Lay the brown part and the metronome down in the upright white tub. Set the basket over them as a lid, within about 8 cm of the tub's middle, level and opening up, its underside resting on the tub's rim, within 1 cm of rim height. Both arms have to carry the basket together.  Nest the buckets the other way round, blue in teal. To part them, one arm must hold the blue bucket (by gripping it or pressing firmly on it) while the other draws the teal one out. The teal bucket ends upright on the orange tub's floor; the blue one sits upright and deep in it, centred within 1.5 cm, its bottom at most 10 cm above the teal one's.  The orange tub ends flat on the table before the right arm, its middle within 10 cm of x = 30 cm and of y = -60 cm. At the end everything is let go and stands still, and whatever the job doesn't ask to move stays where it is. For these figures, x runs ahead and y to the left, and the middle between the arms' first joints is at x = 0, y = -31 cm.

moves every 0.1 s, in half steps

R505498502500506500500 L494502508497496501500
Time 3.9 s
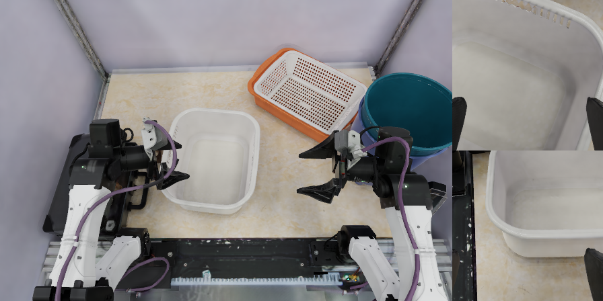C561 R536664327402512516516501599087 L465672340591531528530500405087

R511498505499512497500 L488504517496490505500
R523494508498522495500 L478506530490482507500
R531492510499528493500 L468506542486472511500
R542486510497538492500 L455506556483462514500
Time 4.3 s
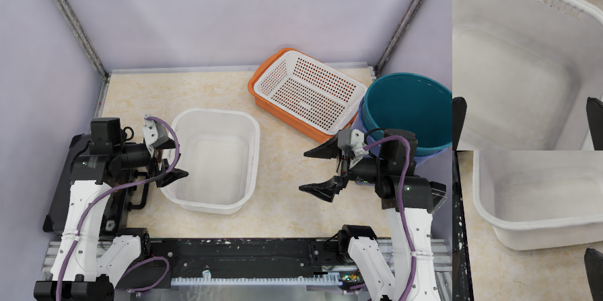C561 R538665329404514524524503597087 L463674342589534531534497406087

R547478508500542489500 L445500567482456516500
R550474505501546487500 L438498573481452518490
R550476501499548487500 L435498576481448518490
R548482500497548488500 L431500574480448520486
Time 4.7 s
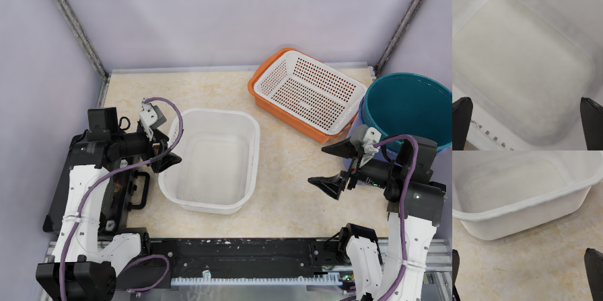C561 R547662332415519549550502586087 L455677353576548544555489417077

R549484498497548488500 L429504575480446520492
R549484498498548486500 L424504575481444518488
R550482496496548485500 L422504575481444518492
R547484493496548485500 L422504575483444519488
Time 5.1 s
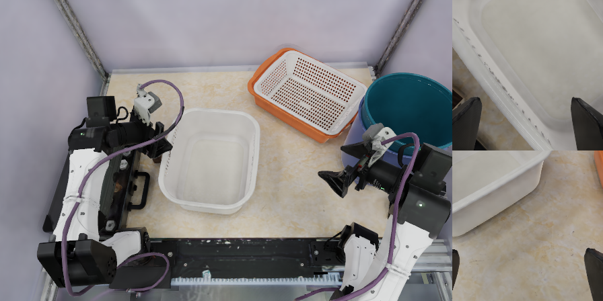C561 R555661334430525567569501572087 L448681362562560551571486431065

R547484493496548485500 L421502578483444519492
R547486493496548485500 L422510576483442519488
R546486490496546485500 L420514576485442519492
R548484491497548483500 L426518567486446520492
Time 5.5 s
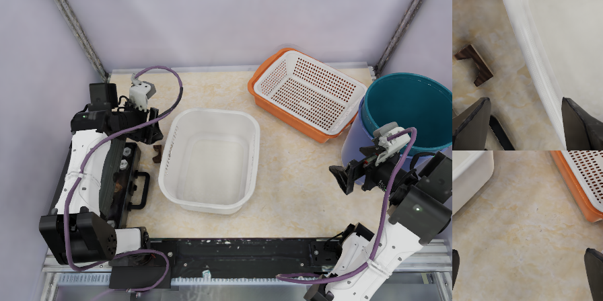C561 R565659335455531584588498548087 L437687372540574554588486454050

R549484489497548483500 L431518565489448519500
R551486490496546485500 L440520561493454516500
R551486488496548485500 L448524558495456515500
R556486488496548485500 L456528555498462514500
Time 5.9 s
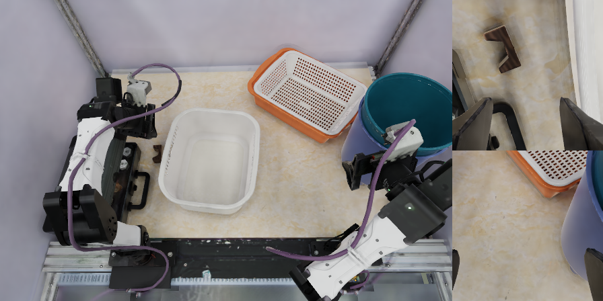C561 R574658334481536591597494523087 L430695377523583551596490473048

R559486487494546484500 L463532553498464514500
R564488485494546484500 L471540549499468513500
R570490486496548485500 L479550541499472513500
R582496484497546488500 L487550534500476511500
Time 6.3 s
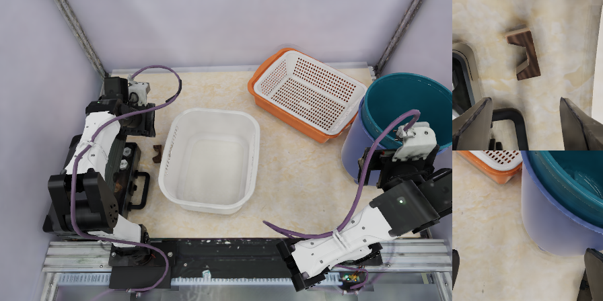C561 R585658333507539592599489497087 L427704381512587548599494485048

R589500483498542490500 L488550527498480510500
R575502485499530493500 L490534526501482507500
R565504488502518495500 L491524525504486506500
R556504492508508493500 L495520522506488505500
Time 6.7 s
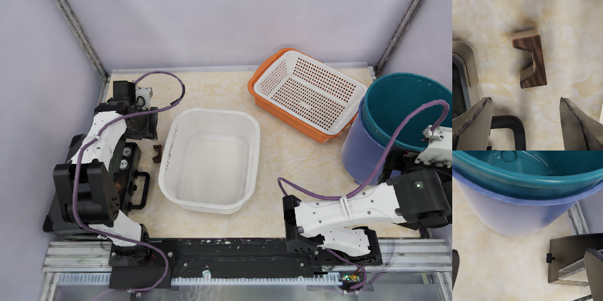C561 R600660329530543586596488473087 L426711382506589545600497491048

R562506493510510492500 L496520518505490504500
R547506499511506496500 L496514518505490504500
R554508498513504495500 L497514516505492504500
R564508494516504494500 L497512516505492504500
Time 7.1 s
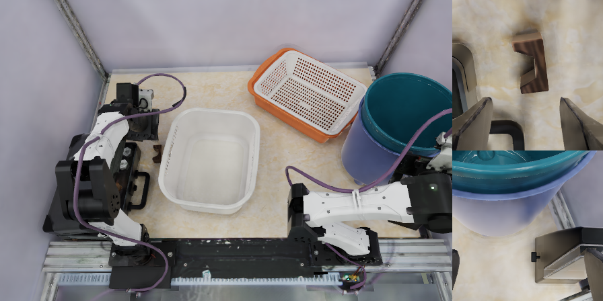C561 R608664327535541584594489466087 L426714383504590544600498493048

R578516487518508495500 L498516514505492504500
R565508492516504494500 L497512516505492502500
R561512497518498490500 L495510515505494502500
R561514501520496489500 L495508515505494502500
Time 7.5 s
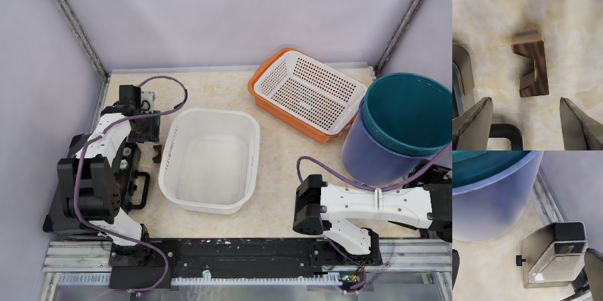C561 R618670324538539584592494461087 L426716383503590543600499494048

R566522499524496491500 L497508516505494502500
R557514500521496492500 L496508514505494502500
R550508501521496492500 L496504514504494502500
R538502504520494489500 L498502514505494502500
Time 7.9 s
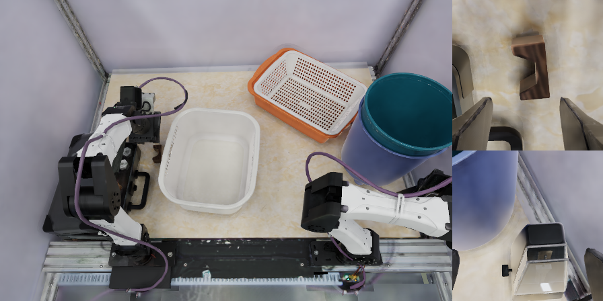C561 R627677323538534586592499460087 L426718383503591542600499495048

R531504505519494491500 L498500514505494502500
R526500505519494491500 L498498514505494502500
R522496505517494492500 L498498514505494502500
R517492506517494492500 L496498514505496502500
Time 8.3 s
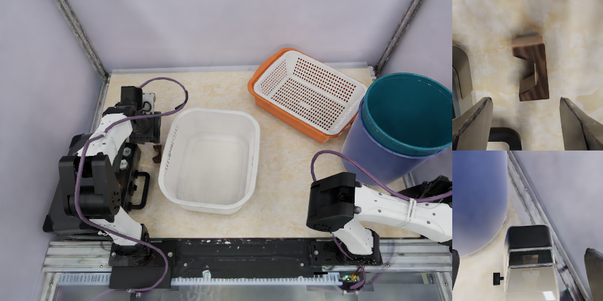C561 R631681322538529588592501460087 L426718383502591542600499496048

R515492507514494493500 L496498514505496502500
R513492506514496493500 L496496514505496502500
R511494505514496493500 L497498512505496502500
R510494507513496495500 L498498510
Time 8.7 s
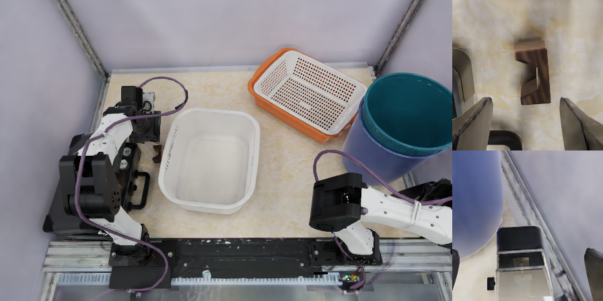C561 R633683322538527589592502460087 L426718384501590544600500497048

R506488505513494495500 L499498506
R504484506511494494500
R499482506510494493500
R497480507508496493500
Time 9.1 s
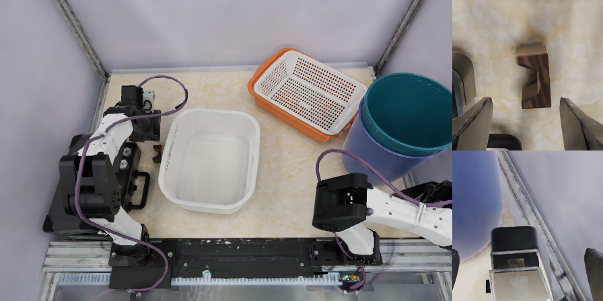C561 R634684322537526589592504460087 L426718385500589545600501498048

R497480507508496493500
R495480506508496493500
R495482506507496494500
R496488505506496496500
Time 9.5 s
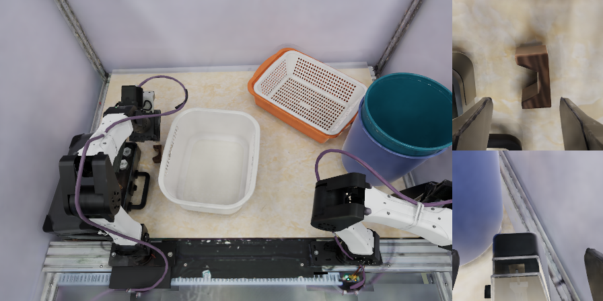C561 R634682322537522590592502462087 L426718385500589545600501498048

R497494503
hold
hold
hold
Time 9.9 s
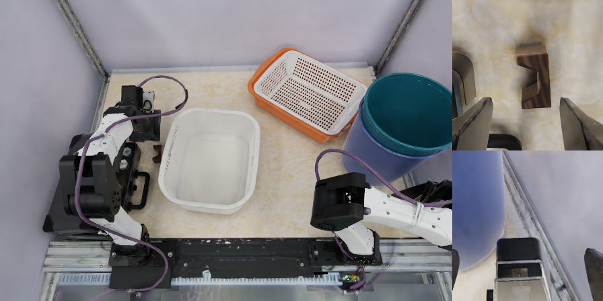C561 R634681323536520591593502463087 L426718385500589545600501498048

hold
R502516501 L498502504494500499500
R502528505 L496500509488498497500
R501554507497498501500 L496500518479496497500
R502568510498494499500 L498492528477496496500
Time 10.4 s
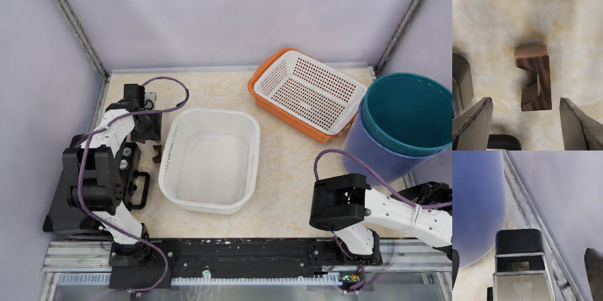C561 R633686323536520591593504463087 L426720386500592538600501498048

R506572511496494498500 L504490530473494497500
R509574515495492496500 L505498522469494497500
R511562514496494494500 L503508512464492497500
R515550511496498494500 L501514503461492498500
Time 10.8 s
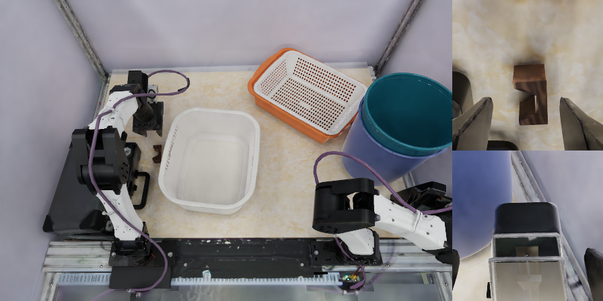C561 R632697325532520593594505466087 L426722393500597526600500501048

R517540510496500494500 L499520493460490497500
R517534510495500496500 L499522487460492497500
R518532508494502495500 L503530475460492497500
R519532506493504497500 L507534466459492499500
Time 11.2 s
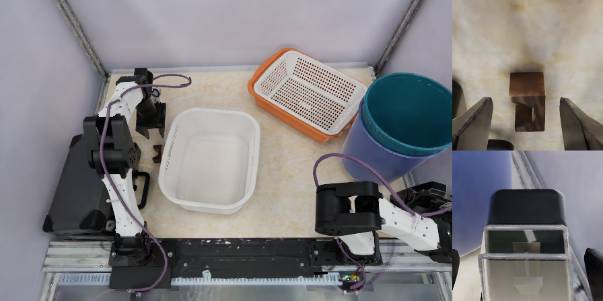C561 R633702327531519593595504468087 L426728393500600508600499504048

R516532503495504498500 L507534459465492500500
R516526503494504499500 L504528462474494499500
R517522501494506499500 L504518467480496500500
R514518502494504499500 L502512470485498500500
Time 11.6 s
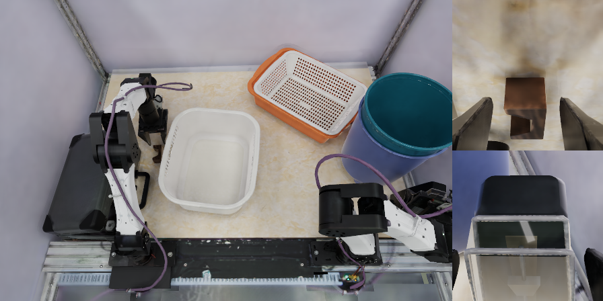C561 R633705327531519593595503468087 L427734391500600498600500506048

R512518503494506499500 L502516470487498501500
R513516501494504499500 L501518470487498501500
R510518502494506499500 L502518472489498500500
R511516500494504499500 L501516478493498501500
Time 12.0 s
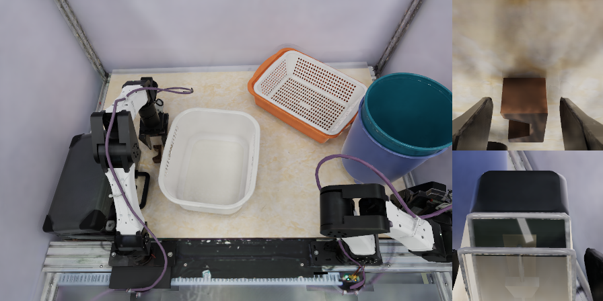C561 R634707328531519593595503468087 L427736387500600493600500507048

R510518502493506501500 L501516478
R511514500495504502500 L501514483
R511514500495504502500 L500506489
R509512500495506502500 L498498495
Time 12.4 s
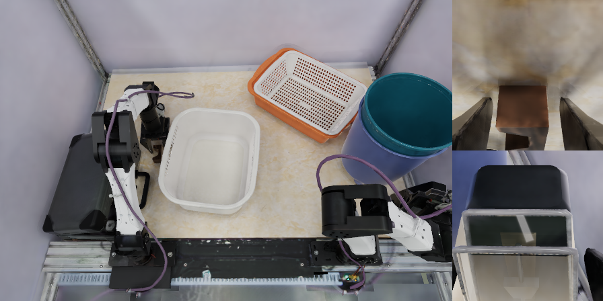C561 R634708328531519593595503468087 L428739386500600492600500507048

R509510500495506502500 L497494497
R507508499494504499500 L498492495
R509506500494504499500 L499492493
R507506499494504499500 L497492492
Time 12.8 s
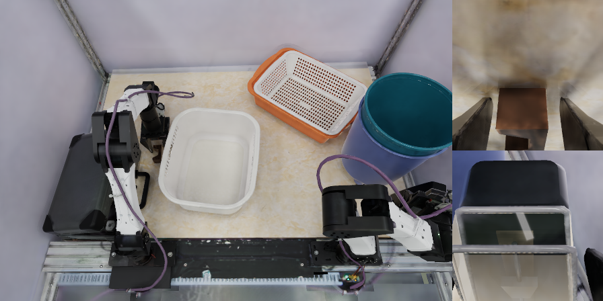C561 R634708328531520593595503467087 L428739386500600493600500507048

R507504499 L499492493
R505502498 L498494495
L498494495
L498494495
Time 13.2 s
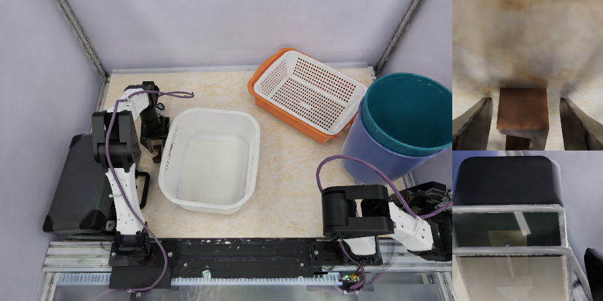C561 R635709328533522592594502466087 L427739386500600492600501507048

L500494496
R499496502 L500494496
R499496502 L501494498
R499496502 L500494500
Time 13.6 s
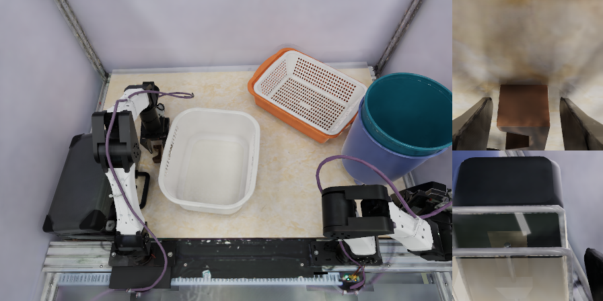C561 R635709328533522592594503466087 L427739385500600491600501507048

L500496500
L499496502
L499496502
L499496502
L501496503
L501496503
L501496503
L499496502
R500498500501500498460 L499496502501500498460
R500498500501500498460 L499498502501500498460
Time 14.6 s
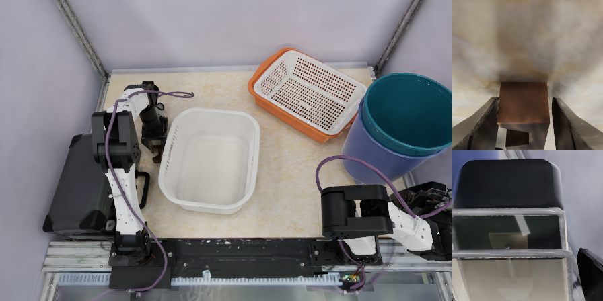C561 R635709328533522592594502466070 L427739385500600492600501507034

R500500500502500501460 L502500501501500498464
R500500500500500500460 L502500501501502498470
R500500500500500500460 L502500501501502498470
R500500500500500500460 L502500501501500498470
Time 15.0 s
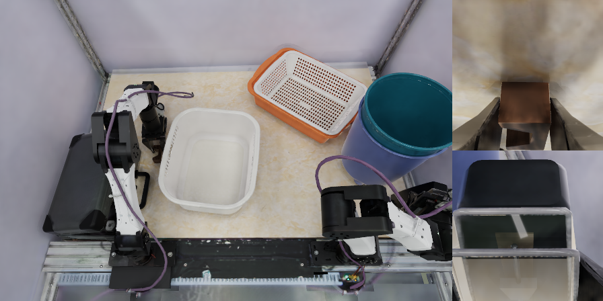C561 R635709328533522592594502466063 L427739385500600492600501507031

R500490500 L499490508
R500480500 L497480516
R500464500 L491462529
R500452500 L489446543
R504438500 L484442545
